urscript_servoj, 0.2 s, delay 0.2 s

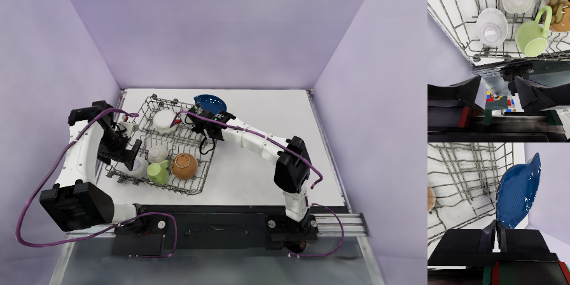R joints 51 115 103 -41 27 -30, 380 19 180, 68 14 -72, 71 -35 61, 6. L joints 12 81 77 -85 -1 26, 193 364 190, 2 1 -100, -24 -97 -2, 91. Camera -111 12 857, 51 0 -86, 0 -100 0
servoj([0.8832, 2.0141, 1.7905, -0.7143, 0.4693, -0.5295]) # right
rq_move(238) # right
servoj([0.2060, 1.4091, 1.3485, -1.4896, -0.0088, 0.4475]) # left
rq_move(2) # left

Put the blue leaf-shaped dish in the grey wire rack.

servoj([0.9414, 2.1568, 2.0184, -0.7878, 0.4000, -0.5837]) # right
rq_move(255) # right
servoj([0.2060, 1.4117, 1.3485, -1.4896, -0.0088, 0.4475]) # left
rq_move(0) # left
